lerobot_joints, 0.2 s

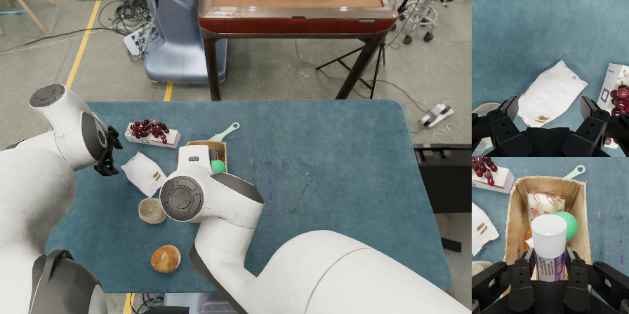R joints -34 6 69 -137 -43 155 21, 462 74 207, 40 3 -91, 9 -100 1, 37. L joints -38 20 50 -126 -22 137 -112, 536 367 148, 0 1 -100, 100 7 0, 78. Camera 236 -25 889, 40 2 -92, 4 -100 0
{"right_j1.pos": -33.6, "right_j2.pos": 5.8, "right_j3.pos": 69.3, "right_j4.pos": -137.2, "right_j5.pos": -42.9, "right_j6.pos": 154.6, "right_j7.pos": 21.0, "right_grip.pos": 43, "left_j1.pos": -37.9, "left_j2.pos": 19.9, "left_j3.pos": 50.4, "left_j4.pos": -126.2, "left_j5.pos": -22.1, "left_j6.pos": 137.1, "left_j7.pos": -111.6, "left_grip.pos": 91}

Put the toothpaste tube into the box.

{"right_j1.pos": -25.3, "right_j2.pos": 9.2, "right_j3.pos": 60.2, "right_j4.pos": -137.7, "right_j5.pos": -64.6, "right_j6.pos": 156.9, "right_j7.pos": 40.0, "right_grip.pos": 0, "left_j1.pos": -37.9, "left_j2.pos": 19.9, "left_j3.pos": 50.4, "left_j4.pos": -126.2, "left_j5.pos": -22.1, "left_j6.pos": 137.1, "left_j7.pos": -111.6, "left_grip.pos": 91}
